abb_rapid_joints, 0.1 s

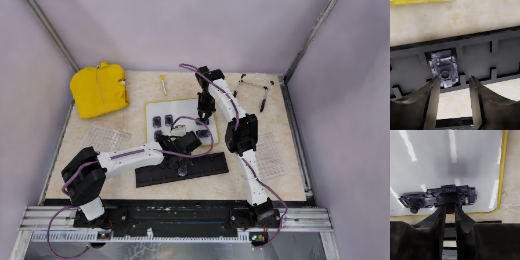R joints 22 145 142 -81 -4 27, 430 -101 73, 4 10 -99, -9 -99 -10, 13. L joints -58 104 73 -41 -16 -60, 219 -15 68, 38 -12 -92, 5 -99 15, 36. Camera -82 -48 931, 46 -2 -89, 0 -100 2
T_ROB_R: MoveAbsJ [21.9,145.4,141.8,-81.4,-3.8,26.8], vmax, fine, tool0;
T_ROB_R: g_MoveTo 12.6;
T_ROB_L: MoveAbsJ [-57.7,104.0,72.9,-40.5,-15.5,-60.3], vmax, fine, tool0;
T_ROB_L: g_MoveTo 36.0;

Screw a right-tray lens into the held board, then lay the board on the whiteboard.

T_ROB_R: MoveAbsJ [22.6,148.3,141.3,-78.4,-2.1,23.4], vmax, fine, tool0;
T_ROB_R: g_MoveTo 0.0;
T_ROB_L: MoveAbsJ [-58.6,107.4,77.4,-48.4,-17.5,-68.5], vmax, fine, tool0;
T_ROB_L: g_MoveTo 35.9;
